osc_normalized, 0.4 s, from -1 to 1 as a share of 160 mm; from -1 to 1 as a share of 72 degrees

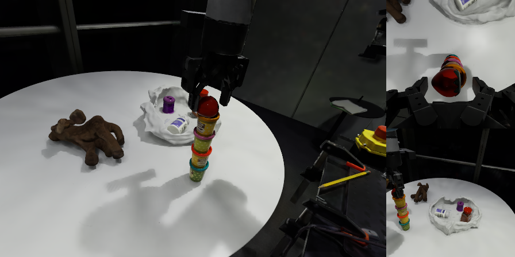R 471 147 229, -1 1 -100, -34 -94 0, 70. Camera 280 486 420, 45 -70 -56, -77 -62 15

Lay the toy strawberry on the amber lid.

[-0.002, 0.000, 0.389, 0.000, 0.000, 0.000, -0.64]
